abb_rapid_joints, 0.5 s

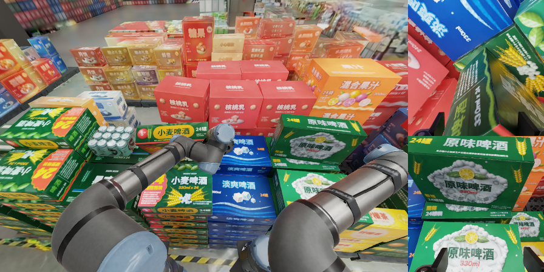R joints -155 -79 -102 -66 124 -53, 224 -685 1328, 65 -6 -76, -9 -100 0, 87. L joints -120 -90 -110 -37 119 110, 502 -46 1231, 66 17 -73, -60 71 -37, 87. Camera -120 -32 1865, 71 2 -71, -1 -100 -3
T_ROB_R: MoveAbsJ [-154.9,-78.7,-102.2,-65.7,124.3,-52.8], vmax, fine, tool0;
T_ROB_R: g_MoveTo 87.3;
T_ROB_L: MoveAbsJ [-120.3,-90.2,-109.6,-36.8,118.8,110.4], vmax, fine, tool0;
T_ROB_L: g_MoveTo 87.2;

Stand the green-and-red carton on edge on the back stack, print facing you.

T_ROB_L: MoveAbsJ [-117.4,-89.0,-110.7,-36.5,116.7,112.7], vmax, fine, tool0;
T_ROB_L: g_MoveTo 87.0;
